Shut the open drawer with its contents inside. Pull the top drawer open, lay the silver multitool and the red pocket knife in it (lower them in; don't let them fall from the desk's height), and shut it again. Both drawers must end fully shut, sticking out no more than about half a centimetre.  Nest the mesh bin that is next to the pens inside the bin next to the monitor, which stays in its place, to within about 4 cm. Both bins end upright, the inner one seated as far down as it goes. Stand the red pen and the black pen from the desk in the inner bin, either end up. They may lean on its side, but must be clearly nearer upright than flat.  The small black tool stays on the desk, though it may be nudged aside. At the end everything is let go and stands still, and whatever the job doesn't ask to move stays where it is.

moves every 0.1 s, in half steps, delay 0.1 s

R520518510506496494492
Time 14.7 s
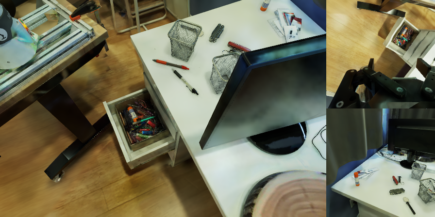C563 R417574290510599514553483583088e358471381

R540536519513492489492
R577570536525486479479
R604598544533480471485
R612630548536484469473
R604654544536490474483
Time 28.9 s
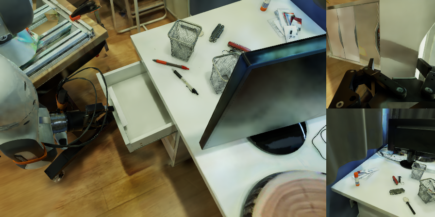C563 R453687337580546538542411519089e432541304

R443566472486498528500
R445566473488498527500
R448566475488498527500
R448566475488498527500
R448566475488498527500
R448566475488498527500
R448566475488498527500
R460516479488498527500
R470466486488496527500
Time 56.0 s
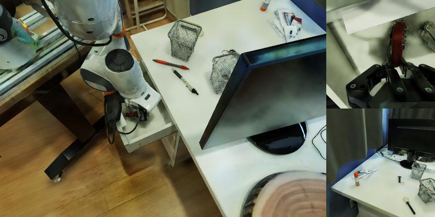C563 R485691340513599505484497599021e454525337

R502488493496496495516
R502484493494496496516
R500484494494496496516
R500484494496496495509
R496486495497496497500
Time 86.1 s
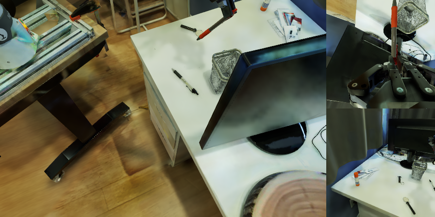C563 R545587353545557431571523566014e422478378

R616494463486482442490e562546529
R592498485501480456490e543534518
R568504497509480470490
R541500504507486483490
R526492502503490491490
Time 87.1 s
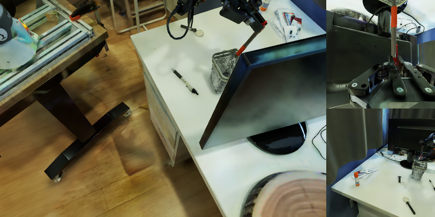C563 R561590349566541437568504573014e432485382

R505492496
R502496499
hold
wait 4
R500522500
R500544500
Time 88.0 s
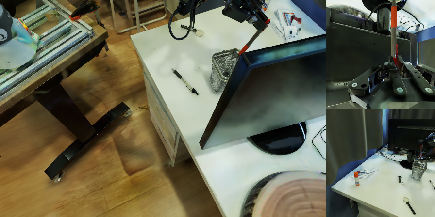C563 R562589349567540437567504574014e433486382

R502578499
R504604499
R510620499
R515624501
R518614503
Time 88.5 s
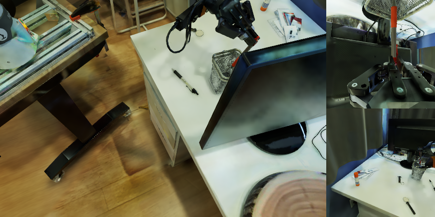C563 R560605348566541437567505574014e439493385

R518602505
R516576503e542552493
R513556502e533538485
R512536498
R508524493
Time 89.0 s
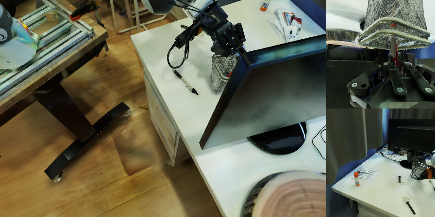C563 R562621349567541438567505575014e446502387

R506512494
R505506496
R503502497499502498514
R503500497499502498508
R503500497499502498508
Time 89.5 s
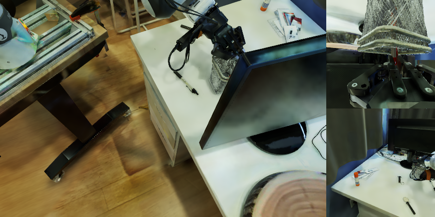C563 R562622349567541438566505575021e448504386

hold
hold
hold
hold
hold
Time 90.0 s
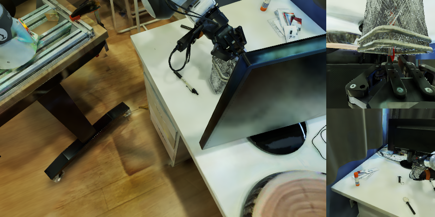C563 R563622349567541437567504574021e448504385

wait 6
R487480511
R474460523
R438436537507502510500
R403416546517504520500
R364444541535510537508
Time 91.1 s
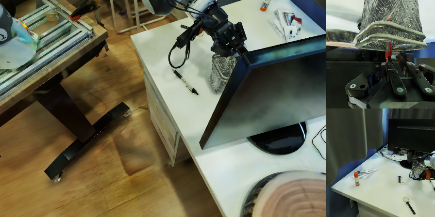C563 R560618352566542438567504574021e445499384

R338478537550514551508
R324530540559518559510
R321570545561518560500
R326598553563518558506
R334612559566518555500
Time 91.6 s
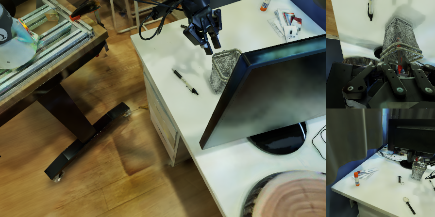C563 R533624360539579452574505567034e435487376

R356612556567518546500
R377608548564518536500
R424594526547514521500
R461586510531510511500
R487556506518506503500
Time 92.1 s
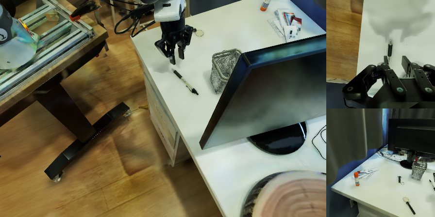C563 R512644366514596478579503562035e438489368

R499532509511504501500
R507512510506504498500
R511500509506504498500
R511496507506504498500
R508498506506504498500
